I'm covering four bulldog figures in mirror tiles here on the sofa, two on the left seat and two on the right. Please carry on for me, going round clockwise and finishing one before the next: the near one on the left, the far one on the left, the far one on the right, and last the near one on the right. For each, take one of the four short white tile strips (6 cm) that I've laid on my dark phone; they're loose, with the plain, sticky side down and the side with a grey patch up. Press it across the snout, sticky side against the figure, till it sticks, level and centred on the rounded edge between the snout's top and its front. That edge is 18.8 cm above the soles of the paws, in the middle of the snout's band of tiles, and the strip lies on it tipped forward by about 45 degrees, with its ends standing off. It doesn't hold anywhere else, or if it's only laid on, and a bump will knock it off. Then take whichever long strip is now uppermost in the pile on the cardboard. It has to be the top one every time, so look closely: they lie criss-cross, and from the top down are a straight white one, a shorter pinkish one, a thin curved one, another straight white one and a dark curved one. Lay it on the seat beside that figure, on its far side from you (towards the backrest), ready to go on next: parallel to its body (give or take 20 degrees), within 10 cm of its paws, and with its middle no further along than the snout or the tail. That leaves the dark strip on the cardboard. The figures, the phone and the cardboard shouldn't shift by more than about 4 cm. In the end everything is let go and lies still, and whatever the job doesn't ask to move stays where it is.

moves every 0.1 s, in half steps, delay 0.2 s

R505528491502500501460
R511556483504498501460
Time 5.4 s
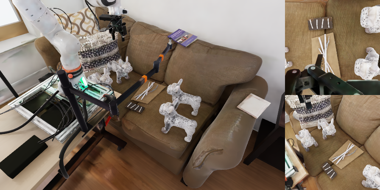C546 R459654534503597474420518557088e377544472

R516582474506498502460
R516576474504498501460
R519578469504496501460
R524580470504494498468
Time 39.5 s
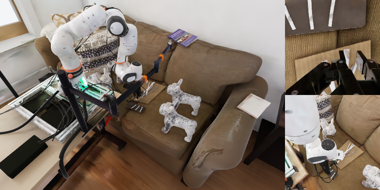C546 R489771509497600500418498558025e463602499

R511538499
R514536498
R514532498
R514528498
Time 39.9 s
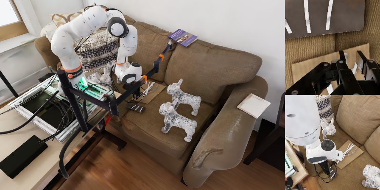C546 R487773509496600500419497558025e463604499

R514526498
R513524500
R508522499
R506516499
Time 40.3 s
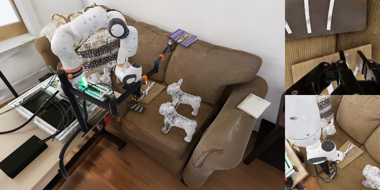C546 R488774508497600500418498558025e463605499

R503508500
hold
hold
R500494500
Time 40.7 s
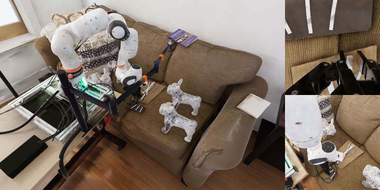C546 R489777508498600500418498558025e464608499

R498494499
R497494500
R497496500
R497496500
R497496500
R498496499
R498496499
R498496499
R498496499
R498496499
R498496499
R497496500
R496496499
R496496499
R497498500
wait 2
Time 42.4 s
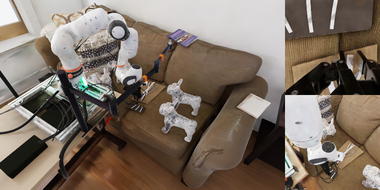C546 R489777508498600500418499558025e464608499

hold
hold
R500500500502500501476
R500500500502500501476
R500500500502500501478
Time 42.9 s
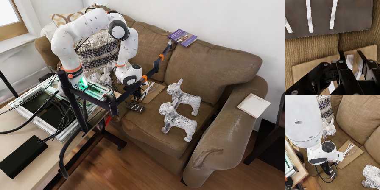C546 R489776508498600500418498558024e464608499

R500500500502500501488
R500500500502500501490
R499500502502500501490
R499500502502500501490
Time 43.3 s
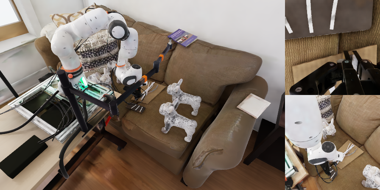C546 R489776508498600500418498558010e464608499

hold
hold
hold
hold
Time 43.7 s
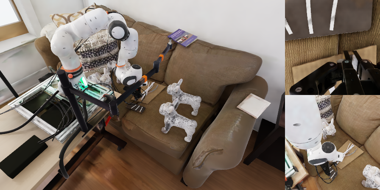C546 R489776508497600501418498558010e464608498

R502496501
R500492500
R501478498
R498468499
R500426497499494502490
R498388496499488502490
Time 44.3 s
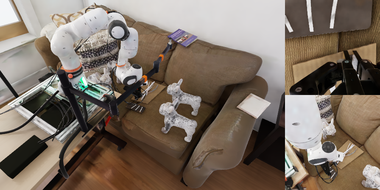C546 R489775508498600501418498558010e464606497

R502398491500474500490
R503422487500460500490
R503456484500450500490
R503484487500446500490
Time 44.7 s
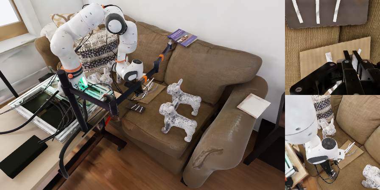C546 R491764509498600500414498551010e461597495

R506498489500444500490
R509504492502444501490
R516504493500444500490
R523504493501444498490
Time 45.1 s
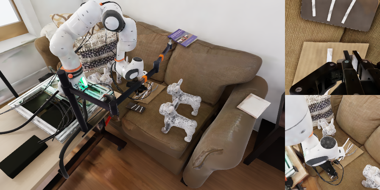C546 R491760506497600499404498527010e460592492

R526504493501444498490
R527506496501444498490
R527506496501442498490
R525508497501442498490
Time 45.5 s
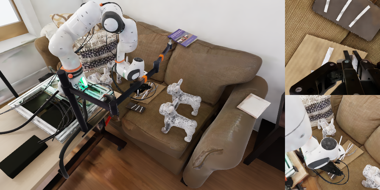C546 R493759504497600498400497499011e460592488

R525510497503442500490
R524510499503444500490
R524512499503444500490
R524514499503444500490
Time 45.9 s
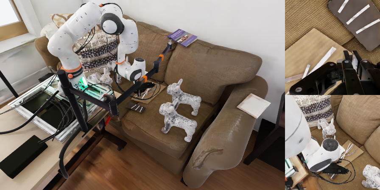C546 R495759502498600497405497470011e460592484

R520516503503442500490
R517518508503442500490
R491524531503450500490
R463530552504458501490
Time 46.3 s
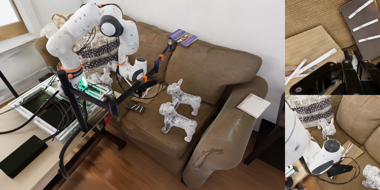C546 R498758501498600497417497445011e460592479

R451534561504466501490
R438534571504478501490
R432530571504488498490
R427528572504494498490
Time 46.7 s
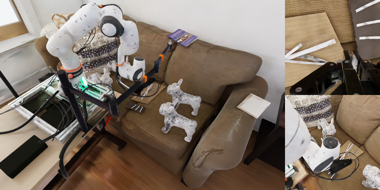C546 R493760505498600496430496429011e461593482

R441522558
R441522558
R438522558
R430524562
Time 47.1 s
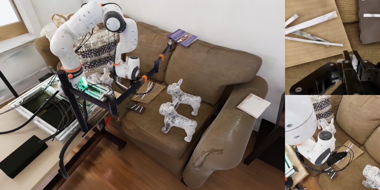C546 R483762514498600496433496425011e460594496

R442522551
R441522555
R441522555
R435524558
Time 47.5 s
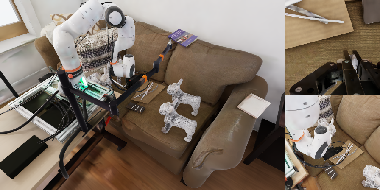C546 R474764522498600497434496425011e457596512

R448522546
R449532541
R454538535
R457542527
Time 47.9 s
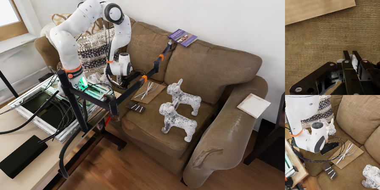C546 R464766530498600497434496425011e451599526

R461544523
R469540519
R484530513
R499528507504502495490
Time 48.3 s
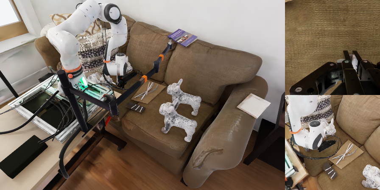C546 R456770534497600497434496425011e445604536

R511528506504502495490
R516530503504504495490
R518532507504502495490
R517534508504502495490
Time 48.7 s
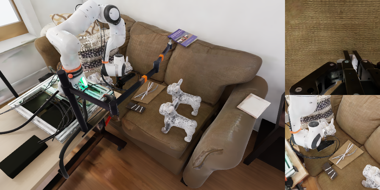C546 R453773535497600496434495425011e443607539

R517536508504502495490
R515538510504502495490
R514532511505502494490e502536507
R513526513507502495490e501530506
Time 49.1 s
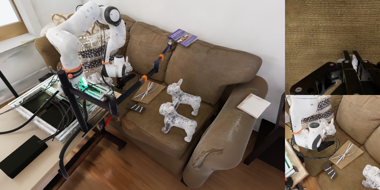C546 R453775534497600496434495425011e443609540

R508522512505500497490
R505516507
R511514506
R511512506505500497490
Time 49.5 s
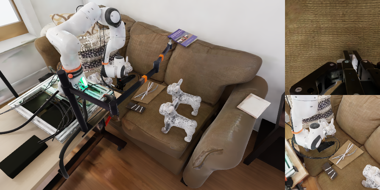C546 R454777535498600496433495426011e443611540

R508512506
R506512505
R505508504
R503504503
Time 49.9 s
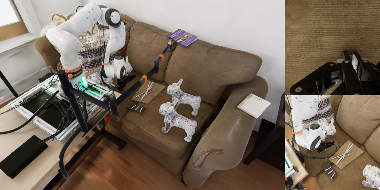C546 R455778535499600497433497426011e443612540

hold
hold
hold
hold
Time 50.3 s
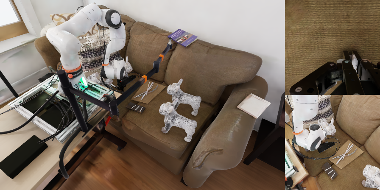C546 R455779536499600498433498426011e443614540

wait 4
R501498498
hold
hold
hold
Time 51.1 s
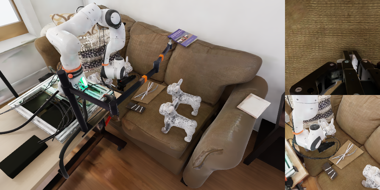C546 R455779536499600498433498426011e443614541

R498496499500500500514
R498494499500500500514
R498486499500500500514
R498478499499500502506
R517440483500502500500
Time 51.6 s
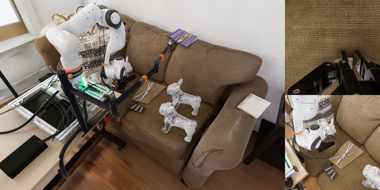C546 R455779536500600498433498426022e443613541

R538402466499504502500
R544400448500520500500e537390419
R546408437499534502500
R533436434499544502500
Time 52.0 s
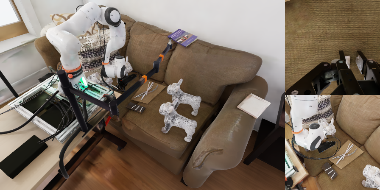C546 R459774534501600498432499427025e444609539

R519462441499550502500
R510480452499552502500
R506490461499554502500
R508492465500554500500
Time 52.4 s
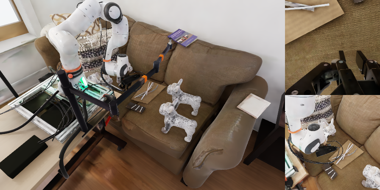C546 R466765524502600498418501443025e449599529

R510490465500556500500
R513490464501556498500
R515490466501558498500
R515488466501558498500
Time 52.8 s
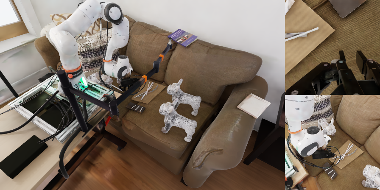C546 R469765517503600496406501467025e451599525

R515488466501558498500
R515488466503556500500
R515488466503556500500
R515490466503556500500
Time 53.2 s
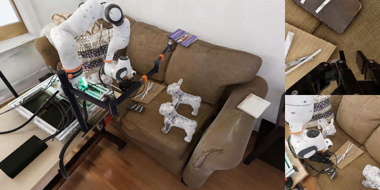C546 R472765511504600494400504494025e453599521

R515490466501558498500
R515490466501558498500
R513490467503558500500
R513490464502556501500
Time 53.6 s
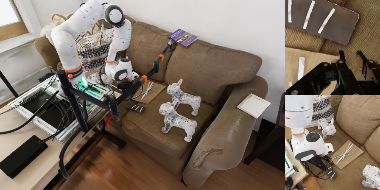C546 R476764504506600493403507521025e456598517

R514490463502556501500
R518494461502558501500
R520500462503558500500
R517518473502544501500
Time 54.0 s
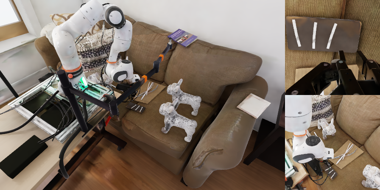C546 R479764497506599491412509547025e457598512

R513530484503530503500
R509540495503520503500
R506546499503514503500
R506546499503512503500
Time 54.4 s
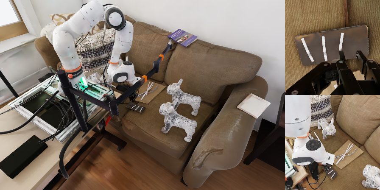C546 R481764492505599490424511564025e459598508

R506544502503510503500
R509540502503508503500
R509538502502508501500
R507536501502508501500
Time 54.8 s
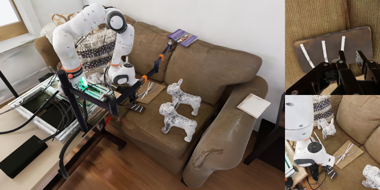C546 R481768491505599490427510567025e460602507

R506532502503508503500
R503526505503506503500
R504522508503504503500
R504518508
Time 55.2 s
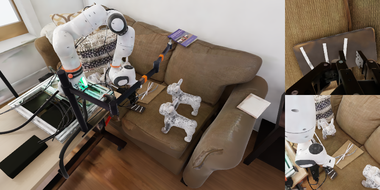C546 R482771490504599489428511568025e461605507

R502516507
R502514507
R502514507
R501512506
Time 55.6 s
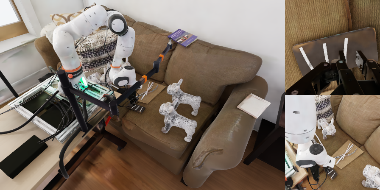C546 R482772490504599489428511568025e462606507

R500508503
R500504500
hold
hold
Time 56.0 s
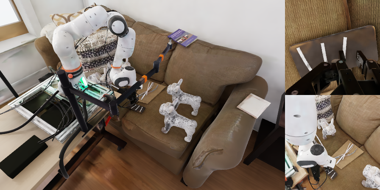C546 R482774491503599490429509570025e462607505

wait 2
R501504498501500498500
R504508498
R508514496
R511518496503500497500
R511520496
R511522496504498495500
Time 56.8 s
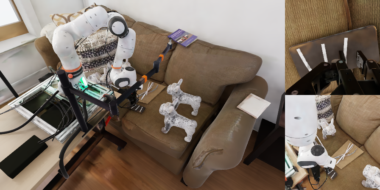C546 R483775491503599490429509570025e463608505

R510520498504498495500
R507518501504498495500
R506516502504496495500
R506514502504496495500
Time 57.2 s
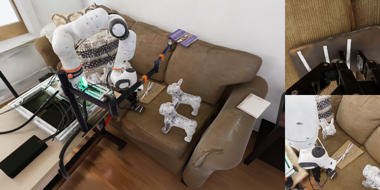C546 R483777490503600491430509571025e463610504

R506512502504496495500
R506512502
R500500500500500500500
hold
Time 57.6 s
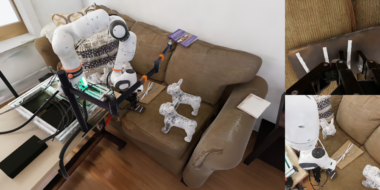C546 R484779490504600491430509571025e464612503

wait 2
R500502500
hold
R500504500500500500476
R500504500500500500476
R500504500500500500478
R497504500500500500488
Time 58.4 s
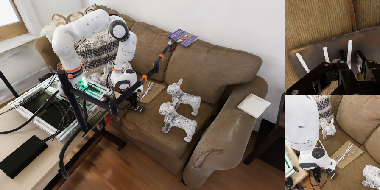C546 R484779490504600491430509571018e464612503

R497504500
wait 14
R495458509502500501496
R495412519
R493382553508498512496
R492358586515498520496
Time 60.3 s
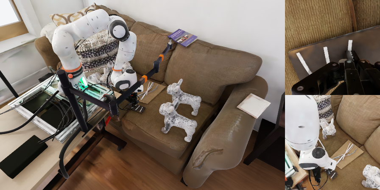C546 R484778490504600491430509571005e463610503

R494378572513498518496
R497390564515498520496
R492408555515498520496
R487420564518496522496
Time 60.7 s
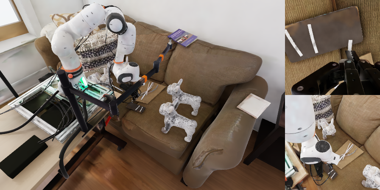C546 R484767502497600497430500572005e461598499

R491434547513494516496
R497436549513492516496
R497436554513492518496
R499434568517492521496
